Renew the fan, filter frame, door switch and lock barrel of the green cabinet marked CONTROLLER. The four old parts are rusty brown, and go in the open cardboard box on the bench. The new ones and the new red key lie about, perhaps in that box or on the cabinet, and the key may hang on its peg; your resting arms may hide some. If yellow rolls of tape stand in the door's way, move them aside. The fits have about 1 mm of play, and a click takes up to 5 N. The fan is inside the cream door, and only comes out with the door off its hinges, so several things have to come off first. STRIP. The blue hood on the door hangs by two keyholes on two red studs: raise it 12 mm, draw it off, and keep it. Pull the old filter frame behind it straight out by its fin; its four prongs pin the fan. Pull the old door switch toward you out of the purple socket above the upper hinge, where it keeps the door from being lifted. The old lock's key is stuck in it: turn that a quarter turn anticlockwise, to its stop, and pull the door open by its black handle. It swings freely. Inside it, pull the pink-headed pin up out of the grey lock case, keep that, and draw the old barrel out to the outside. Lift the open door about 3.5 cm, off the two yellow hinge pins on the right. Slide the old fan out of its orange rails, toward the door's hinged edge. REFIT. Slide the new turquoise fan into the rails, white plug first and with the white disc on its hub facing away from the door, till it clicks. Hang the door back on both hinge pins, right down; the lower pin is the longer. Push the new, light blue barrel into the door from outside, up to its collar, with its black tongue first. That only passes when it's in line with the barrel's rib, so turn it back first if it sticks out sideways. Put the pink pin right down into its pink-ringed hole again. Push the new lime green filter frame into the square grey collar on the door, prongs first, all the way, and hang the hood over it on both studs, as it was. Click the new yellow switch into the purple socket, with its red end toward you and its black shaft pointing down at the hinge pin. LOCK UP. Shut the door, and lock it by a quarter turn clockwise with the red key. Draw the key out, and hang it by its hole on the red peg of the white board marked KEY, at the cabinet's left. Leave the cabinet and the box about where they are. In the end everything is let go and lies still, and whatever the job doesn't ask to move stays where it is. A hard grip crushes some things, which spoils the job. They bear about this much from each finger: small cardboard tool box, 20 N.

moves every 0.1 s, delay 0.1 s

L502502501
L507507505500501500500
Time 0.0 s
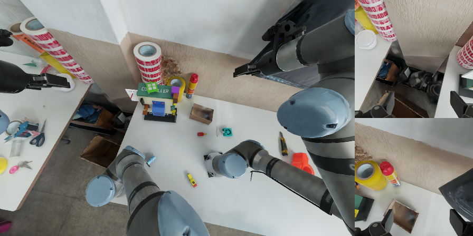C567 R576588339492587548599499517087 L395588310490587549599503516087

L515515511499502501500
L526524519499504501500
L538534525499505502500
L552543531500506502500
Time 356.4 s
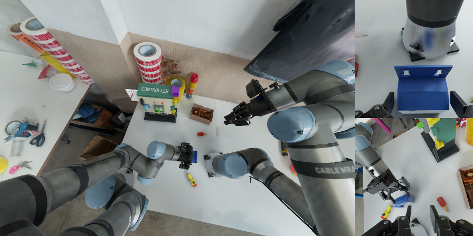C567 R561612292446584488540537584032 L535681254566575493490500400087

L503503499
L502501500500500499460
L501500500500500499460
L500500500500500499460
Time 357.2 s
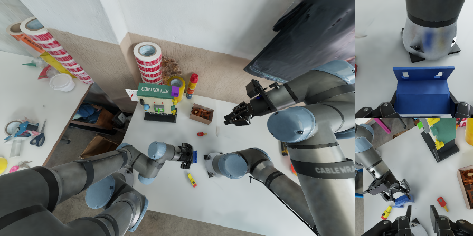C567 R561612292446584488540537584032 L536681254567574494490500400072

L500501499500500500460
L500501500
hold
L499501500
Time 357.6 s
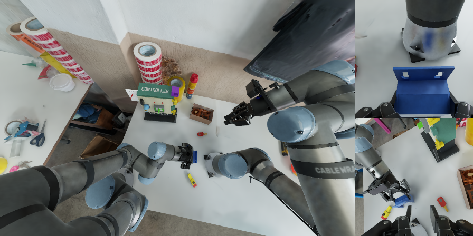C567 R561612292446584488540537584032 L536681254567574494490500400072

L499501500
L499496500
L499492500
L500486500
L500480501
L501481502
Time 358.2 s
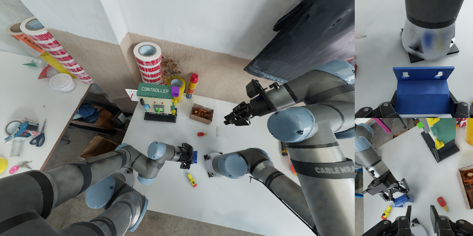C567 R561612292446584488540537584032 L536679253567574493490500400072

L501481501
L501482501
L500486501
L500490501
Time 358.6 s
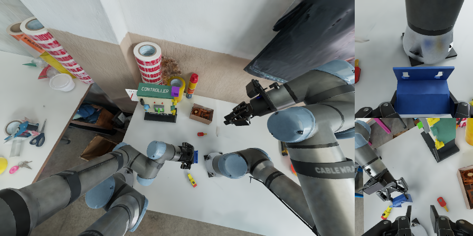C567 R561612292446584488540537584032 L536675253567574493490500400072

L500494501
L501496501
L501497501
L501498501
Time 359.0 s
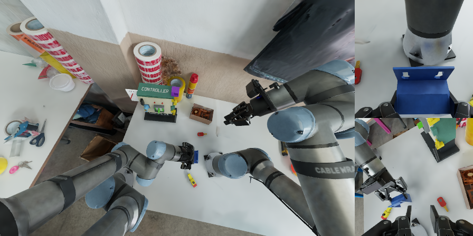C567 R561612292446584488540537584032 L536674253567574493490500400072

hold
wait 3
L499501502500499501490
L495500510500494502490
L490498521499488504490
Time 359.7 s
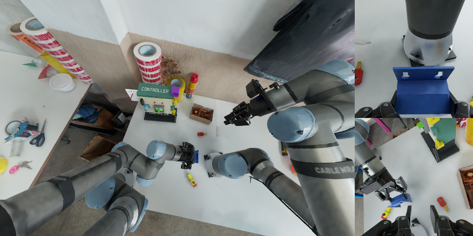C567 R561612292446584488540537584032 L535674254566575494492500400072

L483496535499480507490
L475492550499471509490
L466488562498463510490
L456483571499455510490
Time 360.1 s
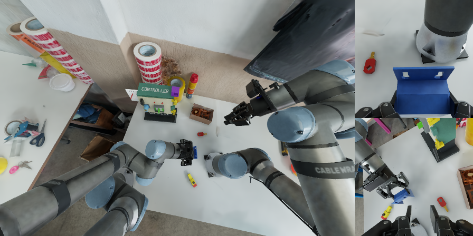C567 R561612292446584488540537584032 L531672262562578505509499400072

L447477578499449509490
L438471581500444507490
L430465581501440504490
L423459578503438502490
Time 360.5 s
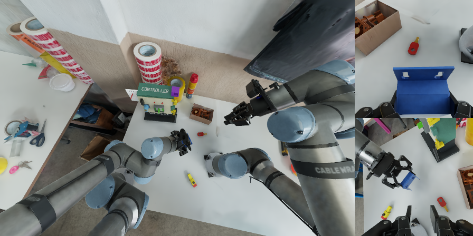C567 R561612292446584488540537584032 L516666283546583531555501417072

L419454573504438499490
L417451565506439497490
L418450556507442495490
L423452546508447494490
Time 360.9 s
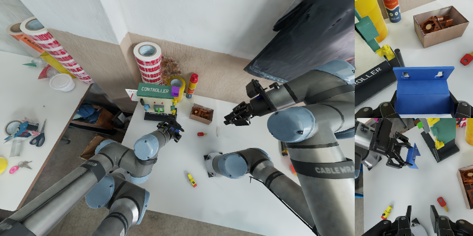C567 R561612292446584488540537584032 L499656298528581551586502449072

L431456536509454494490
L442463527508463495490
L457472518506473496490
L471482511504482497490
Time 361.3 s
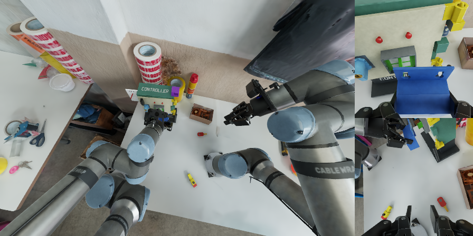C567 R561612292446584488540537584032 L482645306509576564599500485072

L483489506502490498490
L491495503501495499490
L495498502
L497499501
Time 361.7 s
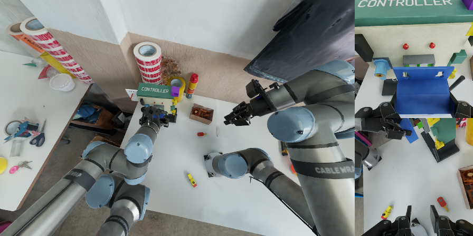C567 R561612292446584488540537584032 L479643307506575566600499491072

hold
hold
hold
hold
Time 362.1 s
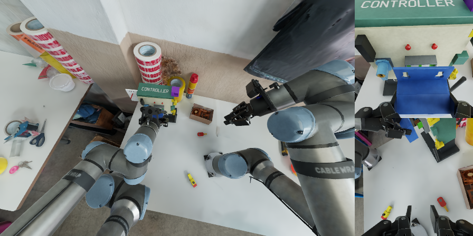C567 R561612292446584488540537584032 L479643307506575566600499492072

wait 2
L502500504
L502500509500499500490
L502500514
L502499517
L502499518
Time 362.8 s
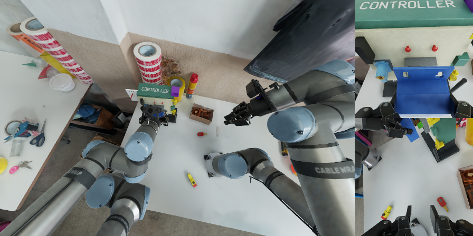C567 R561612292446584488540537584032 L479643310505575566600499492072

L501499514
L502500513
L502500512501499500490
L502500512
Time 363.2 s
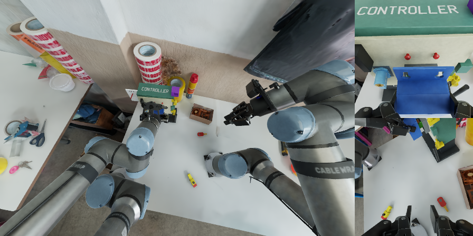C567 R561612292446584488540537584032 L479643313505575566600499493072

L501499511
L501499510
L501499510
L501499509
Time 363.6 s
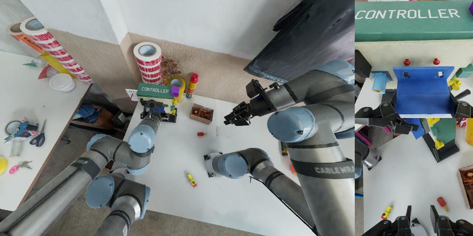C567 R561612292446584488540537584032 L480643315505575566600499493072

L501500508
L501500508
L501500507
L501500507
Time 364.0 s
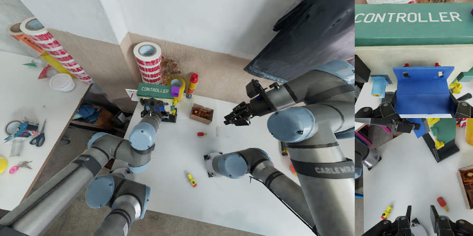C567 R561612292446584488540537584032 L480643317505575566600500494072

L500499506
L500499505
L500500504
L500500504
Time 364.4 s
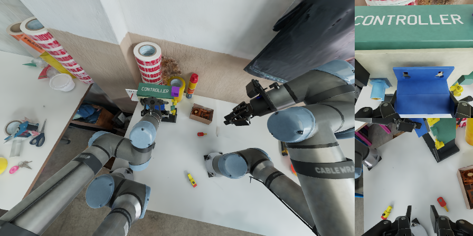C567 R561612292446584488540537584032 L480643318505575566600500494072

L501500504
L501500505
L501500504
L500500504
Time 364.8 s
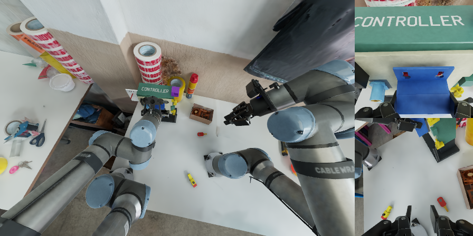C567 R561612292446584488540537584032 L480643319505575566600500494072

L500501504
L500501503
L500501503
L501501503
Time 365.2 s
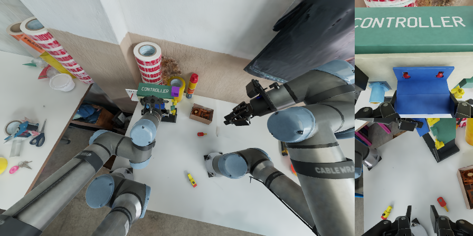C567 R561612292446584488540537584032 L480643320505575566600500494072

L501501504
L501500504
L500500503
L500500503
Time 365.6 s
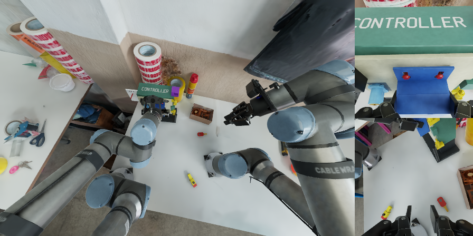C567 R561612292446584488540537584032 L480644321505575566600500494072

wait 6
L500499501
hold
L500499501501501500490
hold
hold
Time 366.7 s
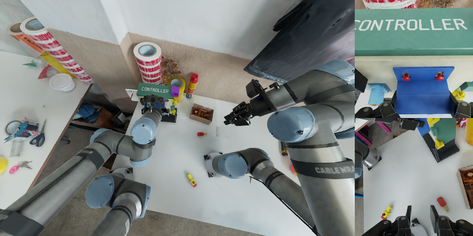C567 R561612292446584488540537584032 L480643322505574567600500493072

L500501500
hold
L500503500
L500504499
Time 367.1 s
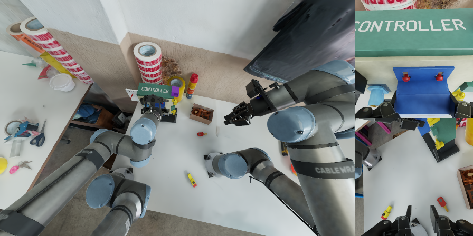C567 R561612292446584488540537584032 L480643322505574567600500493072

L500505499
L499505499
L499506499
L499506499
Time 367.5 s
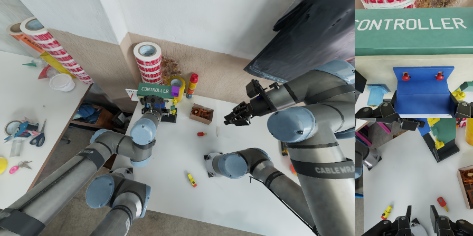C567 R561612292446584488540537584032 L480644322505574567600499493072

L499506499
L499505499
L500505499
L500505499
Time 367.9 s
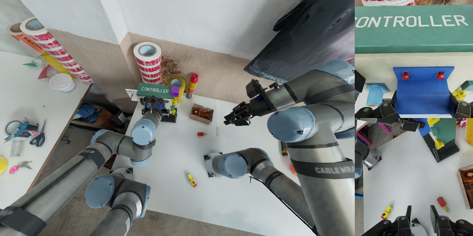C567 R561612292446584488540537584032 L480645322505574567600499493072

L500505499
L500504499
L499503499
L499502499
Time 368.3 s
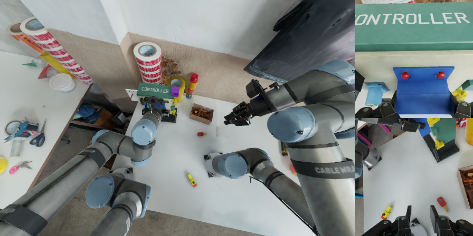C567 R561612292446584488540537584032 L480646322505574567600499493072

L499502499
L499502499
L500502499
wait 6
L500500500499500500514
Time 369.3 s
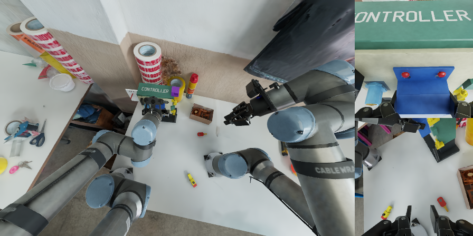C567 R561612292446584488540537584032 L480646322505574567600500493072

L500500500499500500511
L500500500499500500511
L500500500500500500511
L500499500500500500511
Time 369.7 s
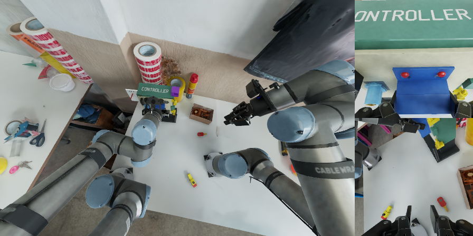C567 R561612292446584488540537584032 L480647321505575566600500493084

L500498501
L500498501
L499498501
hold
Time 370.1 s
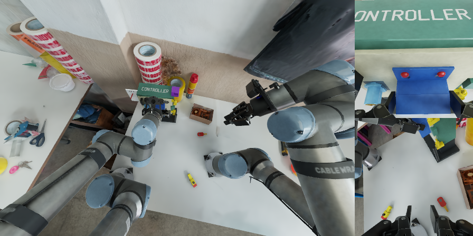C567 R561612292446584488540537584032 L480646321505574567600500493083

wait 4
L500496496
L500491493
L500488490
L502485487
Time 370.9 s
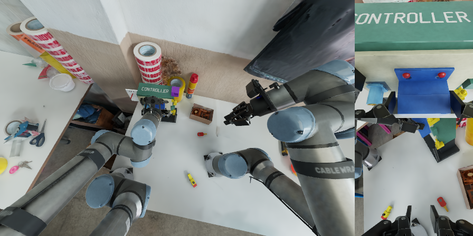C567 R561612292446584488540537584032 L480644320505574567600500493083

L503483485
L504483484500501501500
L505482483
L504486486
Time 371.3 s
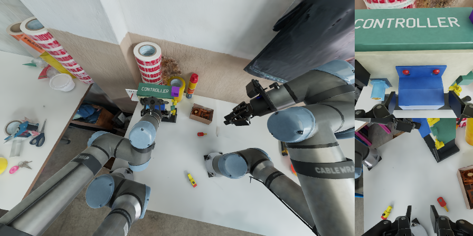C567 R561612292446584488540537584032 L480641317505574567600500493083

L506486487499502502500
L507486487499503503500
L509485486499503504500
L510485485499504504500
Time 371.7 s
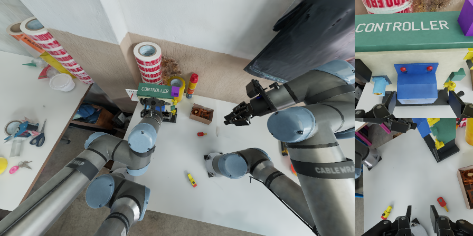C567 R561612292446584488540537584032 L482637314505575566600502491083

L510487486499503504500
L510487486499503504500
L509486486499503504500
L509485485499503504500
